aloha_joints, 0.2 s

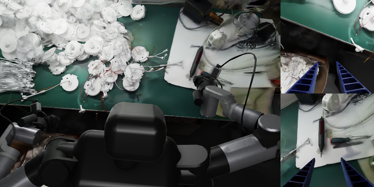R joints -61 -85 81 -118 -22 48 20, 467 -348 173, 71 -12 -69, -33 -93 -17, 59. L joints 47 60 17 -128 57 44 57, 209 414 100, 46 -6 -89, 33 -92 23, 43. Camera -39 -38 1320, 33 1 -94, 7 -100 1
[0.821, 1.042, 0.303, -2.237, 0.992, 0.769, 0.988, 0.42, -1.068, -1.488, 1.408, -2.054, -0.380, 0.844, 0.349, 0.58]

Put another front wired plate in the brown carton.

[0.573, 1.090, 0.187, -2.205, 0.994, 0.841, 0.993, 0.43, -1.068, -1.488, 1.408, -2.054, -0.380, 0.844, 0.349, 0.58]
